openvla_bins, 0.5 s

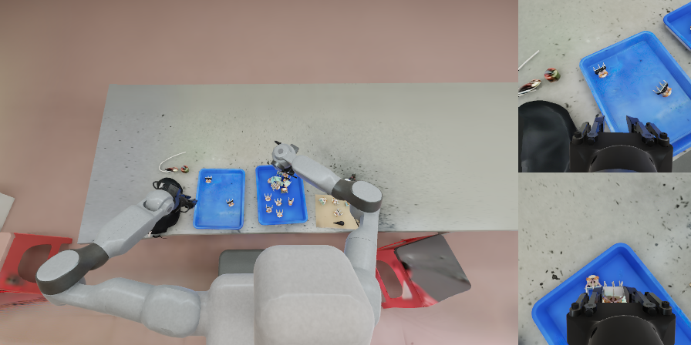R 147 -5 1360, 14 20 97, 84 50 -22, 37. L -313 127 1251, 19 2 98, 88 43 -18, 39. Camera 1336, 0 -40 -92

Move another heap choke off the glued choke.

128 128 128 128 128 128 0 128 128 128 128 128 128 114
